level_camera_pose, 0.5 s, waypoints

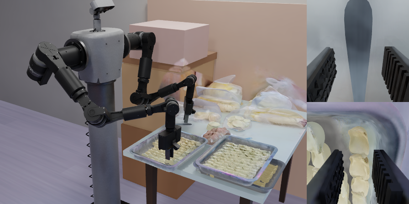R 79 831 1493, -1 100 0, -60 -1 -80, 23. L 214 877 2063, -11 99 0, -1 0 -100, 36. Camera 912, 0 34 94, 100 0 0
R520708623499600500440499420023 L553719766489599500499500400036

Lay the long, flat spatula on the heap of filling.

L550721766488599500499500400037
